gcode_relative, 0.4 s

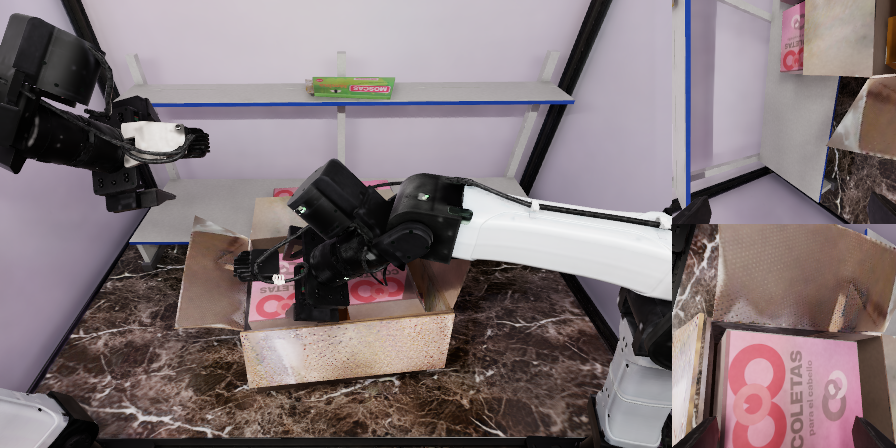R 165 69 249, 28 61 -74, 90 10 42, 80. L 278 258 385, 72 -23 -65, -69 -12 -71, 91. Camera -173 0 653, 76 1 -65, 0 -100 -1

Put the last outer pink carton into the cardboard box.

T1 G91 G1 X12.1 Y-53.6 Z43.7 A-2.7 B-10.4 C5.0 S81.0
T2 G91 G1 X0.0 Y0.0 Z0.0 A0.0 B0.0 C0.0 S90.8
